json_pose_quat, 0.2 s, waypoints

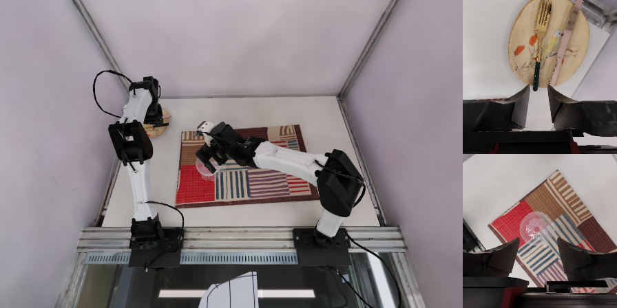R 281 92 158, 44 62 -65, 82 -58 0, 84. L 528 380 80, 14 38 -91, 94 24 25, 36. Camera -123 2 860, 51 3 -86, 0 -100 -3
{"right": {"position": [0.281, 0.092, 0.158], "rotation": [0.190, -0.807, -0.418, -0.371], "gripper": 0.084}, "left": {"position": [0.528, 0.380, 0.080], "rotation": [0.057, -0.581, -0.786, -0.201], "gripper": 0.036}}

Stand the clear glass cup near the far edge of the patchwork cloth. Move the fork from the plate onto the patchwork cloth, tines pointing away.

{"right": {"position": [0.281, 0.093, 0.159], "rotation": [0.191, -0.808, -0.415, -0.372]}, "left": {"position": [0.529, 0.381, 0.081], "rotation": [0.057, -0.583, -0.784, -0.204]}}
